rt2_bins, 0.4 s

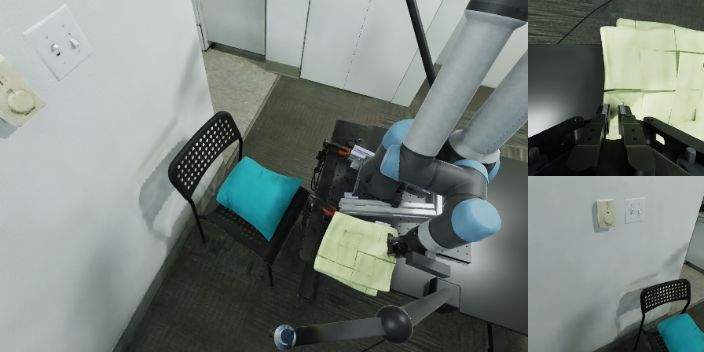R -78 230 60, 17 1 -99, 98 5 17, 9. Camera 177 589 849, 20 -49 -85, -93 -38 0

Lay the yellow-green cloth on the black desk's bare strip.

0 128 128 129 128 128 128 254
